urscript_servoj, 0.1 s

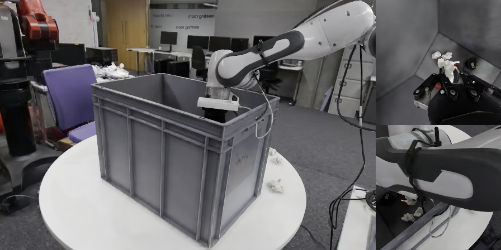R joints 11 23 0 -99 18 118 62, 616 176 240, -12 26 -96, 88 48 2, 32. Camera 185 886 649, 56 -74 -37, -78 -62 5
servoj([0.1913, 0.4021, -0.0078, -1.7320, 0.3094, 2.0530, 1.0859])
rq_move(161)

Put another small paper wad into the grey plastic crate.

servoj([0.1912, 0.4544, -0.0037, -1.7538, 0.3422, 2.1208, 1.0584])
rq_move(255)
